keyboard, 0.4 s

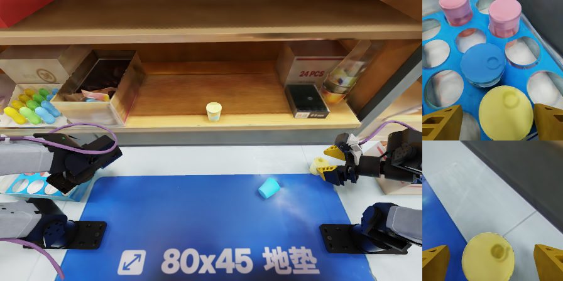R 357 495 290, -65 58 49, 60 -1 80, 72. L -436 496 257, -68 65 34, 48 4 88, 61. Camera 555, -1 80 60, 100 1 0

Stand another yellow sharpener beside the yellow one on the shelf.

R> a1 f1 s1 L> a1 f1 s1 x1
